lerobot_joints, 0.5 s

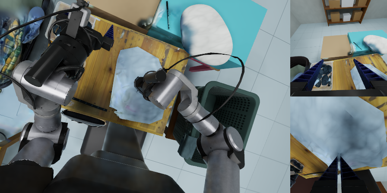R joints -49 -26 55 -96 -56 88 3, 266 -10 60, -8 15 -99, -43 -90 -10, 10. L joints -9 9 8 -138 14 82 91, 449 224 263, 83 -11 -54, -14 -99 -1, 103. Camera 284 94 845, -5 -17 -98, 31 -94 15
{"right_j1.pos": -48.9, "right_j2.pos": -25.6, "right_j3.pos": 55.1, "right_j4.pos": -96.4, "right_j5.pos": -55.8, "right_j6.pos": 87.9, "right_j7.pos": 2.7, "right_grip.pos": 9, "left_j1.pos": -9.0, "left_j2.pos": 9.4, "left_j3.pos": 7.6, "left_j4.pos": -138.0, "left_j5.pos": 14.0, "left_j6.pos": 82.4, "left_j7.pos": 91.3, "left_grip.pos": 100}

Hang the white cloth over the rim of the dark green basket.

{"right_j1.pos": -58.9, "right_j2.pos": -33.8, "right_j3.pos": 49.6, "right_j4.pos": -112.3, "right_j5.pos": -69.6, "right_j6.pos": 98.4, "right_j7.pos": 14.3, "right_grip.pos": 0, "left_j1.pos": -9.0, "left_j2.pos": 9.4, "left_j3.pos": 7.6, "left_j4.pos": -138.0, "left_j5.pos": 14.0, "left_j6.pos": 82.4, "left_j7.pos": 91.3, "left_grip.pos": 100}
